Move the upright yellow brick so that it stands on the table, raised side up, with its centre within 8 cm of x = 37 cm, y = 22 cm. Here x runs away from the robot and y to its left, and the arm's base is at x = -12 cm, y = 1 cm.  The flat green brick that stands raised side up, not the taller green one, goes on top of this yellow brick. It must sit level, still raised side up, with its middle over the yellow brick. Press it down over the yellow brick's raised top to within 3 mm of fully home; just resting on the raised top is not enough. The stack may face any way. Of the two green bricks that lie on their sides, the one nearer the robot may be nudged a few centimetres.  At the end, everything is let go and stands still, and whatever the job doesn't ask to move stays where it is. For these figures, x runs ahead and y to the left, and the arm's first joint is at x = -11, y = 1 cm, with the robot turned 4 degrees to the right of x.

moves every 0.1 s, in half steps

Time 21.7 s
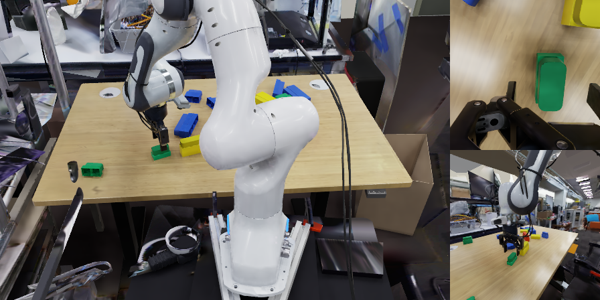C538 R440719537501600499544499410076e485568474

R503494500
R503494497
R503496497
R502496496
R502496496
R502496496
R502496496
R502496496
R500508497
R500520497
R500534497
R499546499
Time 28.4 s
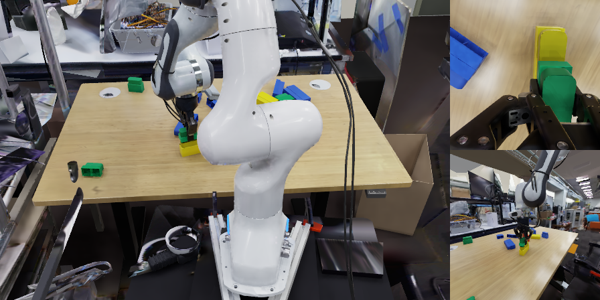C538 R465713541500600499537499407031e498561472

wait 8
R497504503
R496504504
R496506504
R496510504
R498512504
R498516504
R497518506
R497518506
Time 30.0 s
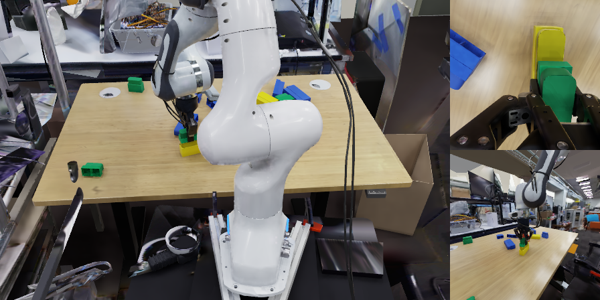C538 R465714540501600499537498407031e498561472

R497520508
R495520510
R495522513
R495522513
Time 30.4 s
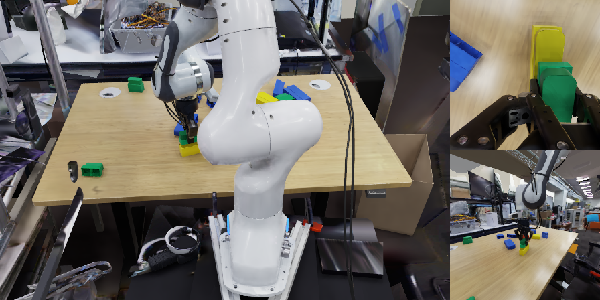C538 R465715540501600498537498407031e497562473

R495524513
R497528511
R497532511
R497536508
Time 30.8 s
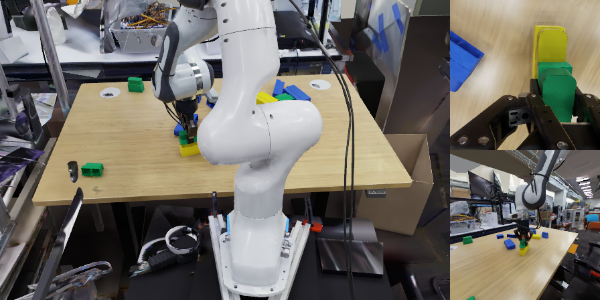C538 R465716540500600498537498407031e497563473

R497540508
R498536510
R498526513
R499518514
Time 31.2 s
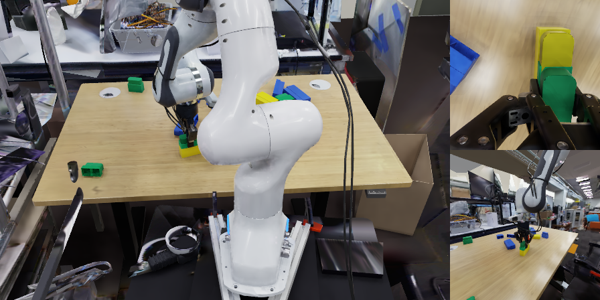C538 R465719539500600498537498407031e497565475

R499514514
R499512514
R500512511
R501512507
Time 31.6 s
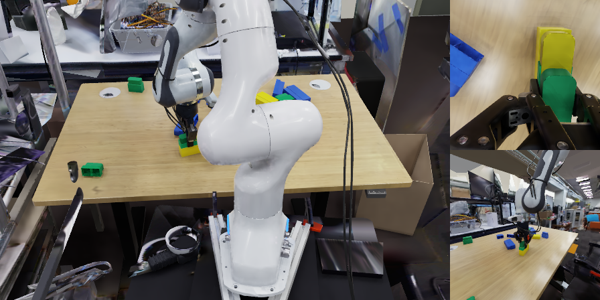C538 R465720541500600499537499407031e497565476

R503512503
R501510501
R501510499
R501510499
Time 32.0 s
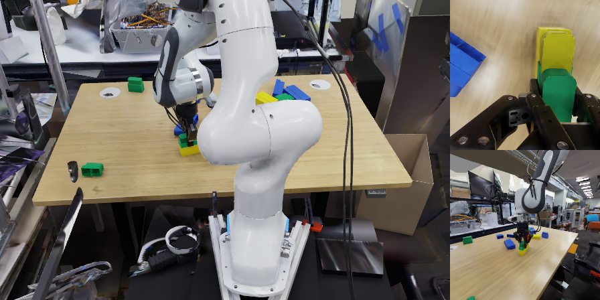C538 R465720541500600499537499407031e496565476

R501510499
R501510499
R501510499
R501510499
R501510499
R501510499
R501506499500502500527
R501500499500502500527
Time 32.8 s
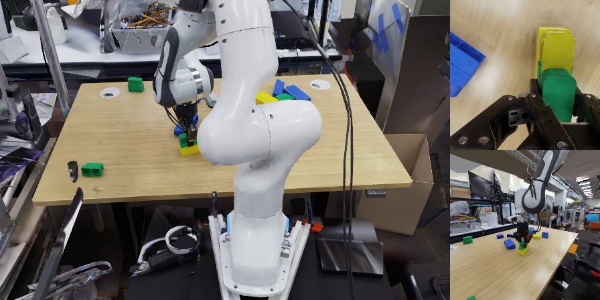C538 R465720541500600499537499407036e496566476

R501500499500502500531
R500494500500502500522
R497470500500502500516
R497450500500502500505
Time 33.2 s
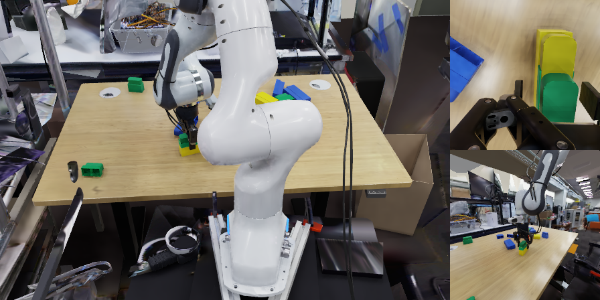C538 R465722541500600499537499407062e496567477

R499418499500502500510
R499388493500502500506
R501382486497502500510
R504384478
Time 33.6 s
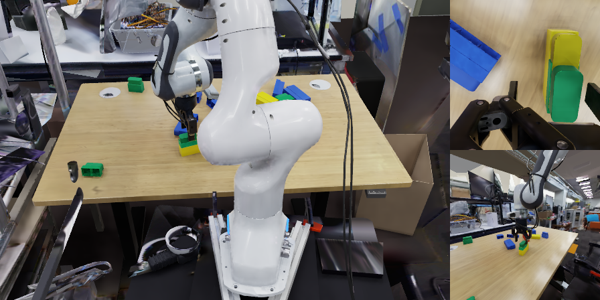C538 R464714545500600501537501407072e497563474

R507412469
R509440465494502500500
R507462464493502501500
R506472465493502501500
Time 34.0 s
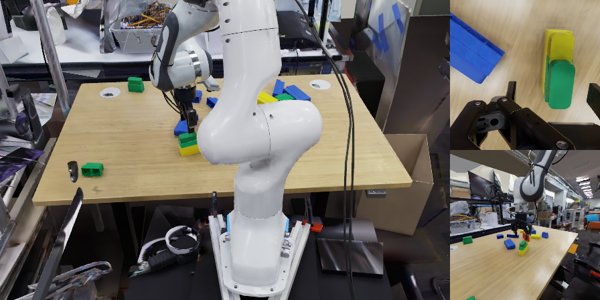C538 R464707545501600502537502407075e499559469

R506474468493502501500
R505472471493502501500
R504470478
R502474485
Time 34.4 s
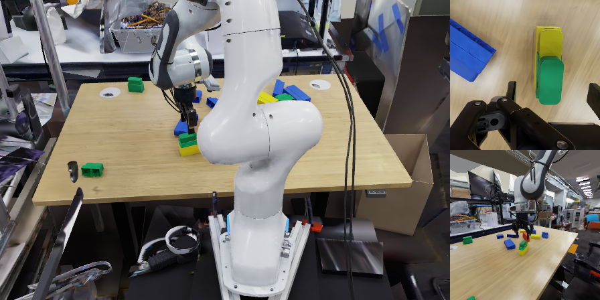C538 R465705542501600499536499407075e500557468

R502482490
R502492496
hold
R500506503
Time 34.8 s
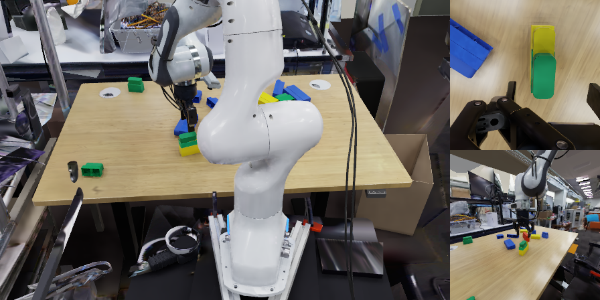C538 R465702540500600499536499407075e500555465

R498508504
R497506506
R497506506
R497506506
R497506506
R497506506
R497506506
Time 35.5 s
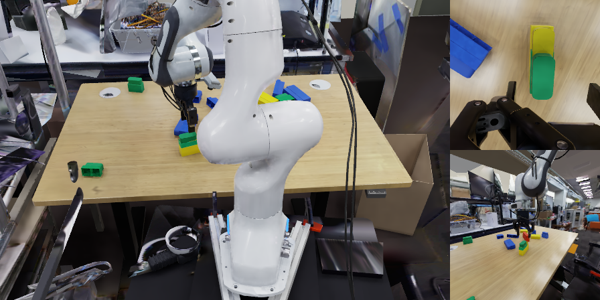C538 R465703540500600499537498407075e500556465

R498504507
R498502507
R498502507
R498500504
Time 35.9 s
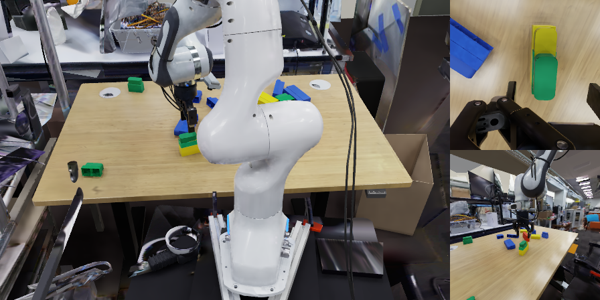C538 R465703541500600499537499407075e500556466

hold
hold
hold
hold
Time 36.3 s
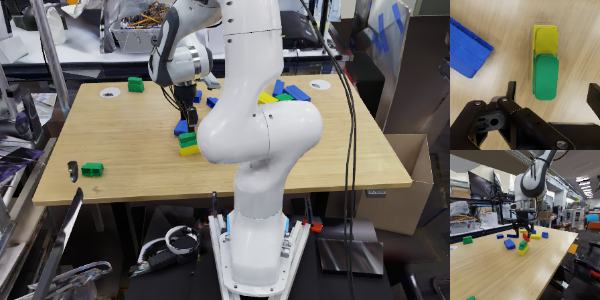C538 R465703541500600499537499407075e500556466

hold
hold
hold
hold
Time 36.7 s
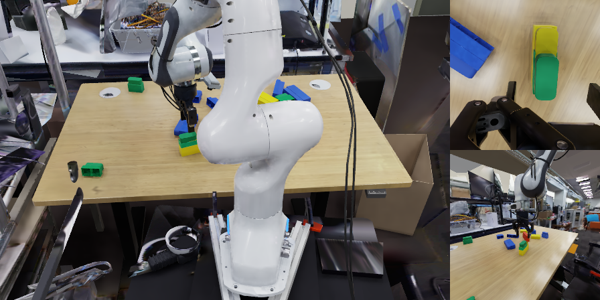C538 R465703541500600499537499407075e500556466

hold
hold
hold
hold
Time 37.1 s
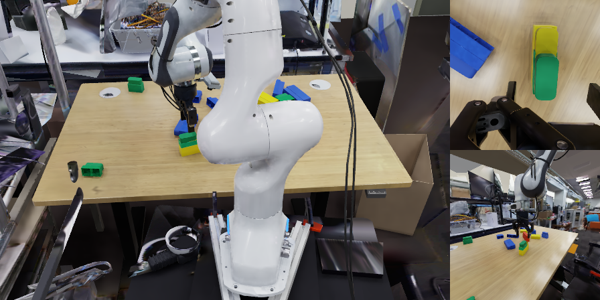C538 R465703541500600499537499407075e500556466

done
